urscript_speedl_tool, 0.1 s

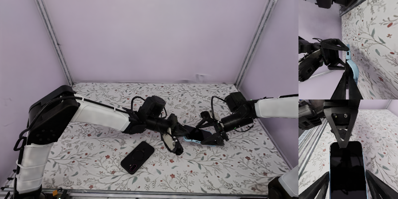R 213 542 418, -83 56 -1, 0 1 100, 75. L 143 520 409, 90 43 2, -43 90 -3, 8. Camera 643, -1 64 77, 100 1 0

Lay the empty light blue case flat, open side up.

speedl(in_tool([-0.029, -0.002, 0.051, 0.02, -0.45, 0.01]), a=5) # right
rq_move(161) # right
speedl(in_tool([-0.007, -0.016, -0.002, 0.00, 0.00, 0.00]), a=5) # left
rq_move(255) # left
